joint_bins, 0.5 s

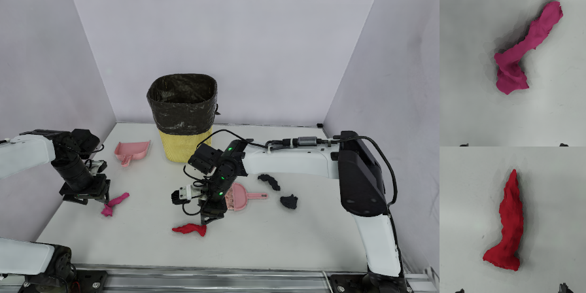R joints 64 123 100 -50 -13 -34, 179 51 89, -8 36 -93, 99 17 -2, 59. L joints -5 72 49 -63 0 -7, 206 383 102, 7 0 -100, 4 -100 0, 62. Camera -172 11 655, 76 -1 -65, 1 -100 2

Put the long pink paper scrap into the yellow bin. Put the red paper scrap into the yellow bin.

133 157 145 131 128 128 155 134 189 144 133 132 122 162
